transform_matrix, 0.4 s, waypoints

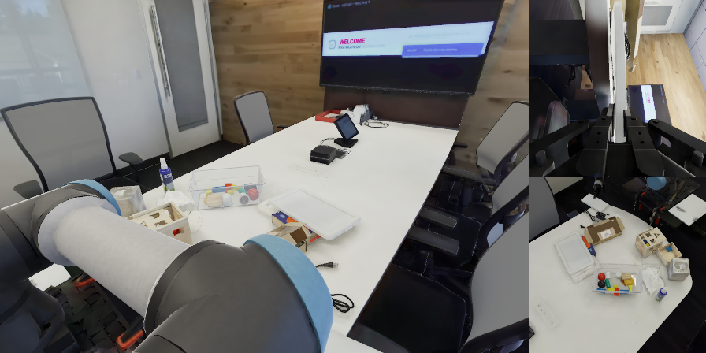R 369 -475 10, 75 66 4, -1 -4 100, 9. Camera 67 -512 636, 69 56 -45, 62 -78 -3
matrix: -0.663 -0.015 0.749 0.369 0.749 -0.037 0.662 -0.475 0.018 0.999 0.035 0.010; gripper: 0.009

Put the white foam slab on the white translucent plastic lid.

matrix: -0.663 -0.013 0.749 0.365 0.749 -0.041 0.662 -0.478 0.022 0.999 0.037 0.008; gripper: 0.000
